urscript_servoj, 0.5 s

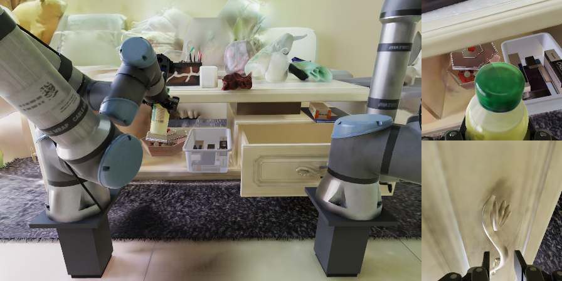R joints -131 -120 -150 -158 206 -138, 194 -375 111, 71 57 -41, -50 0 -86, 30. L joints -119 -56 -161 -3 114 -4, 274 170 317, 81 2 -59, -13 -97 -21, 55. Camera -570 -3 493, 94 1 -33, 0 -100 -1
servoj([-2.2820, -2.0953, -2.6205, -2.7578, 3.6002, -2.4069]) # right
rq_move(169) # right
servoj([-2.0763, -0.9784, -2.8161, -0.0452, 1.9927, -0.0700]) # left
rq_move(95) # left

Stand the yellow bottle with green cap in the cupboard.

rq_move(170) # right
servoj([-1.5246, -1.4331, -2.8187, 0.3477, 1.6378, 0.2009]) # left
rq_move(212) # left
